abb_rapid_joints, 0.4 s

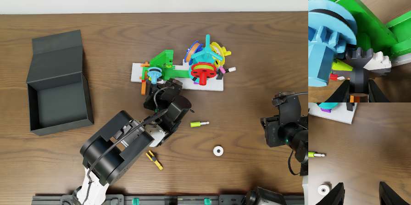R joints -16 51 50 -56 -16 -22, 233 -270 215, 57 11 -81, 19 -98 0, 36. L joints -45 119 49 29 -52 8, 398 53 56, 89 25 -39, -5 -79 -61, 18. Camera 42 40 915, 33 2 -94, 0 -100 -2
T_ROB_R: MoveAbsJ [-16.2,51.5,50.4,-56.5,-16.3,-22.3], vmax, fine, tool0;
T_ROB_R: g_MoveTo 35.7;
T_ROB_L: MoveAbsJ [-44.8,118.6,48.6,29.3,-52.5,7.7], vmax, fine, tool0;
T_ROB_L: g_MoveTo 17.6;

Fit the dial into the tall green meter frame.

T_ROB_R: g_MoveTo 36.0;
T_ROB_L: MoveAbsJ [-41.0,112.3,41.7,31.4,-39.1,-5.4], vmax, fine, tool0;
T_ROB_L: g_MoveTo 0.0;
